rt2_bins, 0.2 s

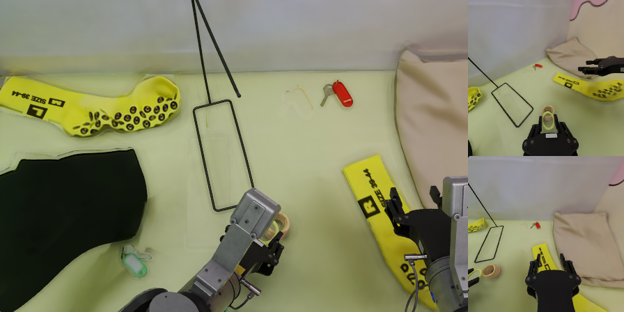R 403 -260 111, 85 3 -52, 4 -100 0, 52. L 360 -41 67, 62 -44 -65, -59 -81 -1, 31. Camera 154 -5 851, 39 2 -92, 1 -100 -1

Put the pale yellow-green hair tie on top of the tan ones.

0 128 128 128 128 128 128 65 134 123 128 128 128 128 145
